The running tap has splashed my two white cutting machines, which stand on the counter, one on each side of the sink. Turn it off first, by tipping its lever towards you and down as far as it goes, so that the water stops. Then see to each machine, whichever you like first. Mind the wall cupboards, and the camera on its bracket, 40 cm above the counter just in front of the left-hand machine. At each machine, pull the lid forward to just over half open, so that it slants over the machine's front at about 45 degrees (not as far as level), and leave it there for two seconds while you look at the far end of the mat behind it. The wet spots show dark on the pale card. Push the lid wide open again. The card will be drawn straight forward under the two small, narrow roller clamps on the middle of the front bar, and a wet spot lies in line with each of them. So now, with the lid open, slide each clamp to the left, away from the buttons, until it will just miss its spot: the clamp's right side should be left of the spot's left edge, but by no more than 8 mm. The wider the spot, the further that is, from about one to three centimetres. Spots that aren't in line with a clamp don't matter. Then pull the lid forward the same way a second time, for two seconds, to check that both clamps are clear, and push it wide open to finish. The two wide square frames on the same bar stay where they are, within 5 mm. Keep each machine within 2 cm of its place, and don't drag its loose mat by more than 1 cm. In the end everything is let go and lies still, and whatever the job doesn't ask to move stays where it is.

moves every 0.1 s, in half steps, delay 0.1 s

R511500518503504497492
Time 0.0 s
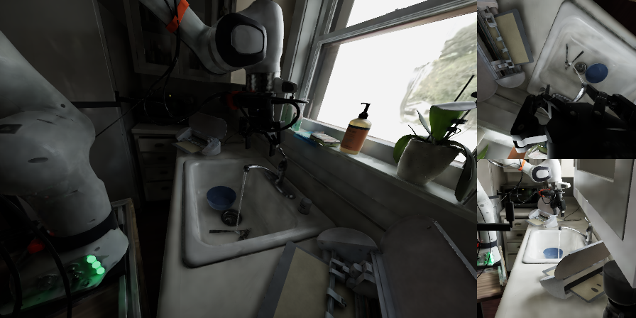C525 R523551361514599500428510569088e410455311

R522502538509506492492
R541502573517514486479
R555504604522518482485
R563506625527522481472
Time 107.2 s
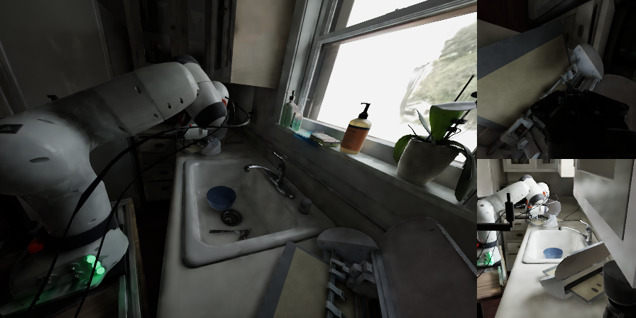C525 R430597514473573563471431567000e471511373

R558482415472510490500
R535494437479506492500
R516504459487504496500
R500512477492502498500
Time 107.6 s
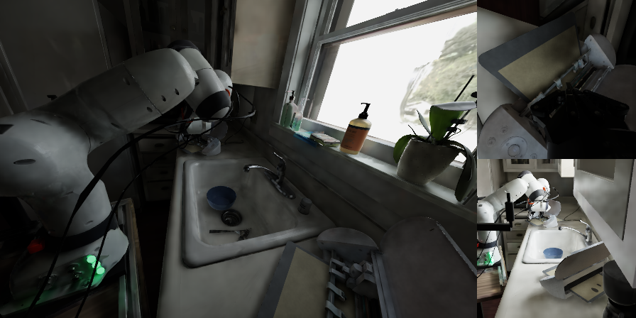C525 R439596507479580556472440575000e473505367

R498516487494502500500
R498510491
R497502495
R499494496
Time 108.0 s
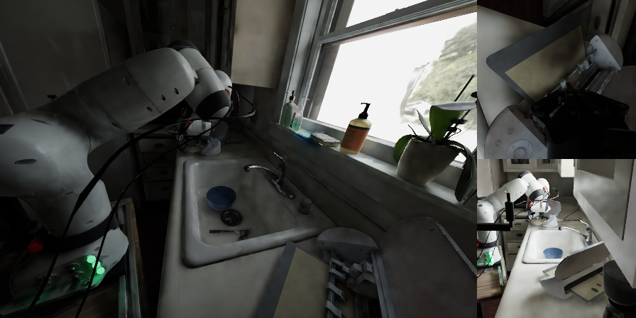C525 R439599505479582554471442576000e473505367

R501492498
R501490498
R501490498
R501490498
R501490498
R501492496
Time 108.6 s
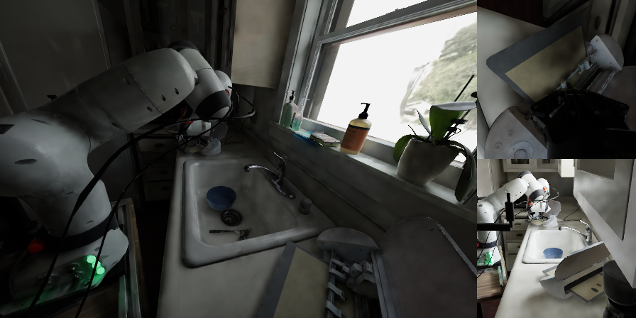C525 R439600505479582554472442577000e473505367

R501492496
R501494496
R501496496
R502498494
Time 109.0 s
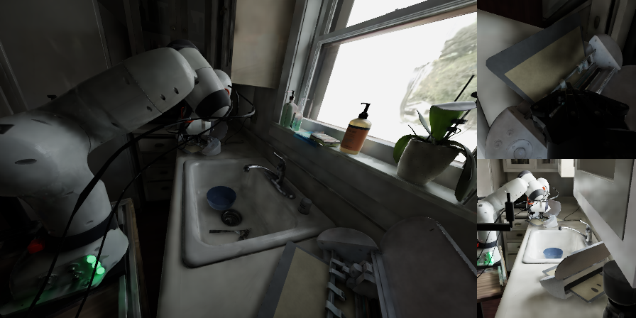C525 R439599505480582554472443577000e473504367

R502500494
R499502496
R499502496
R499502496
R499502496
R499502496
hold
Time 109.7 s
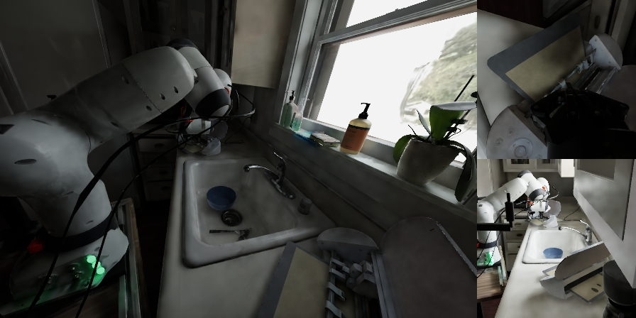C525 R439599505480582553472443577000e473504367

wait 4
R499502502
R499508502
R499514502
R499520502
R501524502
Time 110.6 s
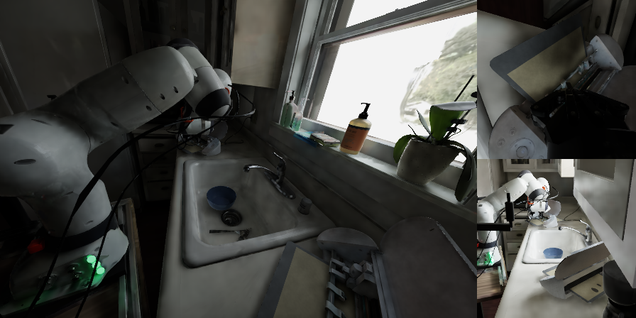C525 R439599504480582553472443578000e473504367

R501528504
R500524508
R497518510
R497516512
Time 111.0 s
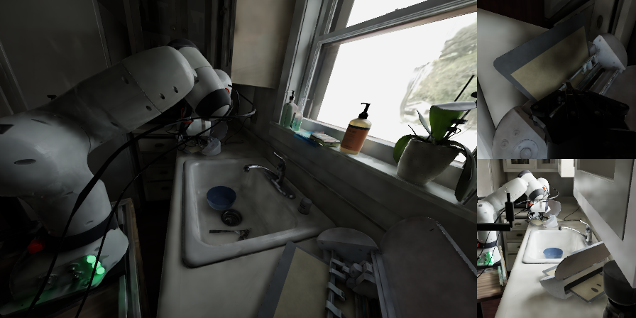C525 R439601503480583552472444578000e473504367

R497516512
R497516512
R497516512
R497516512
R499516510
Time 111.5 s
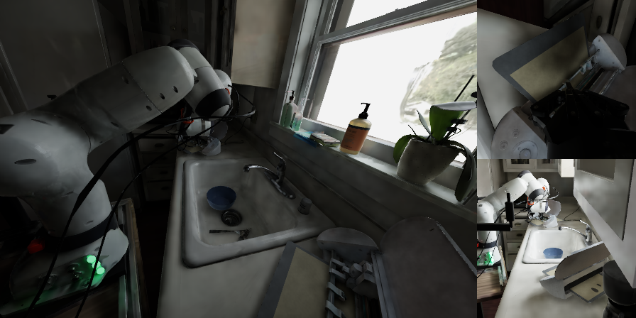C525 R439601504480582553472443577000e473504367

R502516507
R502514507
R505512506
R505510504
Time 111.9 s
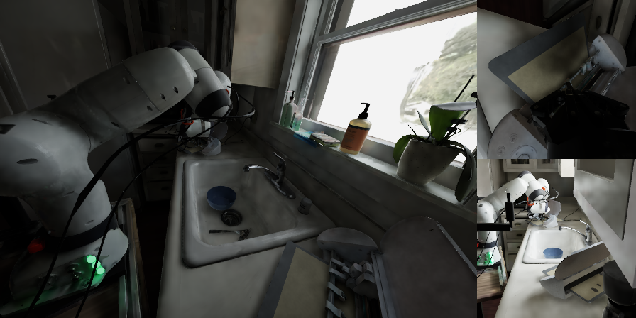C525 R438601504479582554472442577000e473505368

R506510502
R508510500
R508510500
R508510500
R508510500
R508510500
R508510500
R508510500
R506492500
R504474499
R507456496
R508438494500502500500
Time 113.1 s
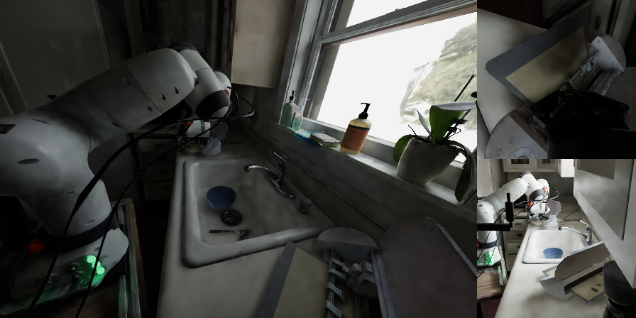C525 R438601505479581554472442577000e473505368

R528412475501508511514
R549392454504514520507
R572378427505520531512
R584374408506520535500
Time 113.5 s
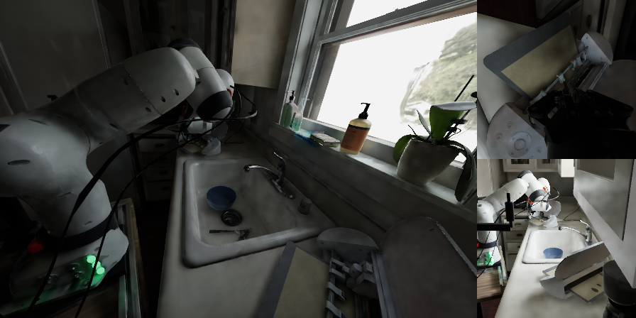C525 R444590505477578559483437576007e477503360

R575370408506520535516
R560370418506520535510
R533374443499534531522
R512380466490546526513
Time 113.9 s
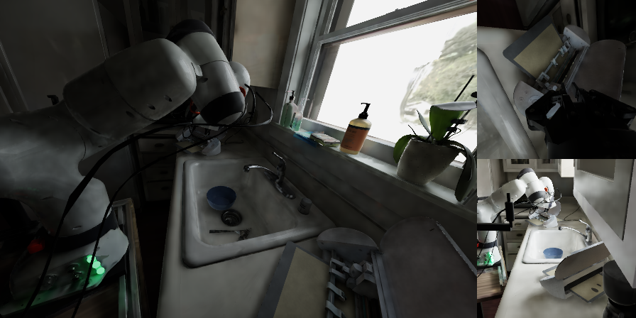C525 R457576496473571565503433574024e483500346

R498382487481556523526
R492378500473564519516
R498380508470568516526
R507386512467570513518
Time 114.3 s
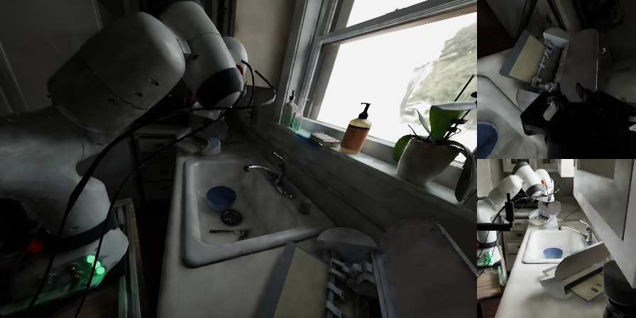C525 R459560496478571567534441573049e478491342

R525410536473556507512
R541434560479542500500
R554466585486524498500
R560490601492512500500
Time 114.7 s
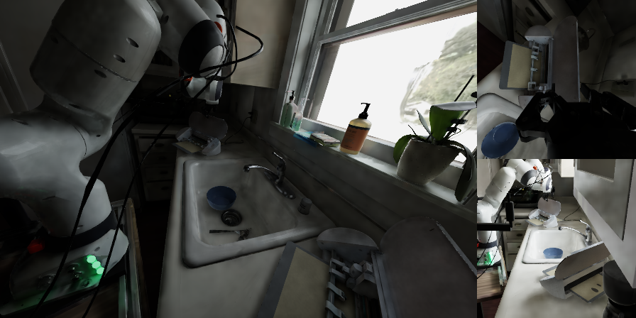C525 R463548505494578562556451567065e466480350

R546526584495504503500
R531556565496500505500
R513578539496498505500
R506586523
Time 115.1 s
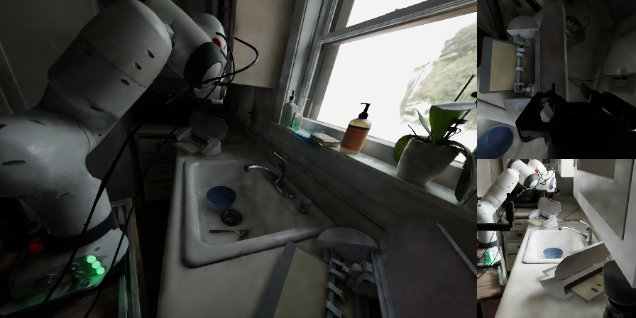C525 R470555515496580560559453566065e465486360

R502568515
R499546510
R498518508
R498496506
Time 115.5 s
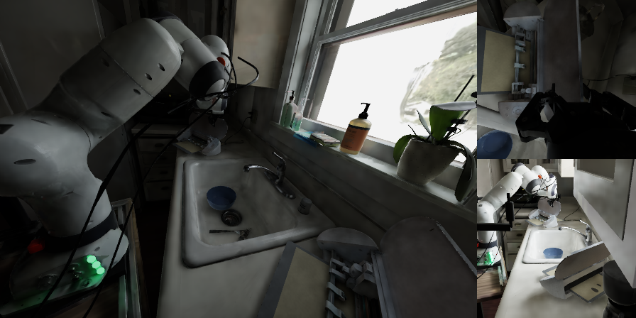C525 R470567516495580559558454567065e467492364

R484474489499498504486
R471462471494498507486
R451456448485498514484
R432462419477498520494
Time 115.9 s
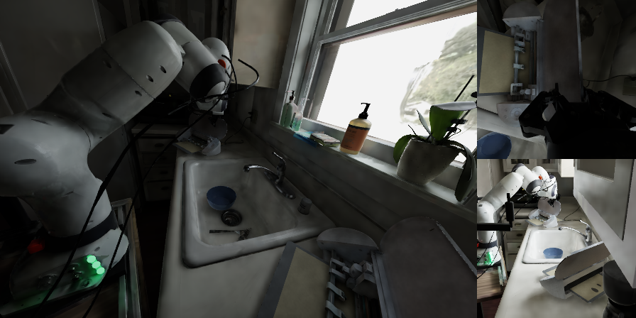C525 R469565516493580559559456567051e468492363

R421466400472498525495
R410476388468498524500
R411488384468498524500
R413500387468498522500
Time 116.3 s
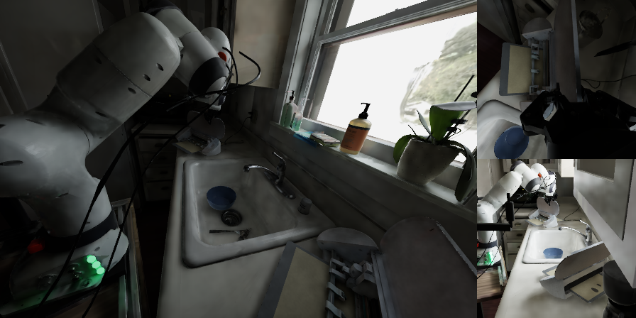C525 R460562507483585550564471571046e468488358

R424508396473496519500
R434514407477496516500
R445516419480498513500
R451516427482498511500
